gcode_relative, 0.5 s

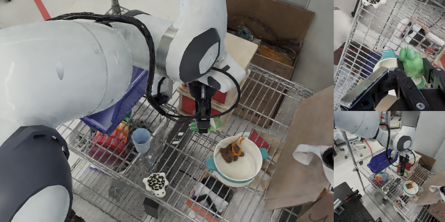R 692 -6 153, -13 -17 -98, 83 52 -20, 33. Camera 281 -184 907, 44 30 -85, 57 -82 0

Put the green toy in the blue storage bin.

G91 G1 X9.2 Y130.9 Z9.1 A4.1 B-4.1 C-9.4 S0.4
